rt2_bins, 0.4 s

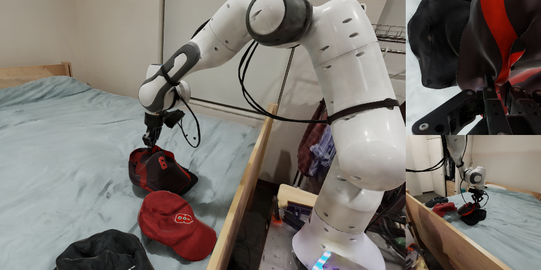R 661 -116 128, 10 3 -99, -22 98 1, 12. Camera 163 505 573, 36 -83 -42, -89 -44 10

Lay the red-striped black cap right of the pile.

0 128 125 143 128 128 128 255
